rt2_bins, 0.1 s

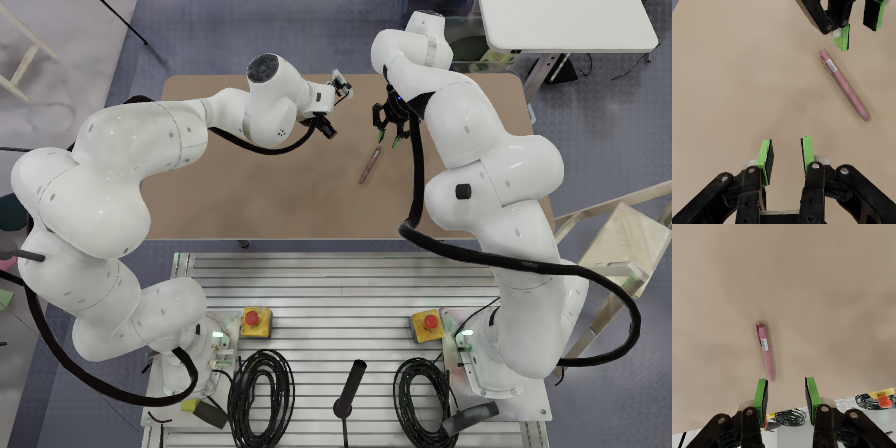R 529 -139 81, -41 21 -89, -46 -89 0, 35. L 529 31 139, 25 -35 -90, -81 -58 0, 28. Camera -146 5 1041, 40 1 -92, 0 -100 -1

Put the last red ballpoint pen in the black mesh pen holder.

0 129 134 125 129 127 130 144 137 149 126 138 137 135 167
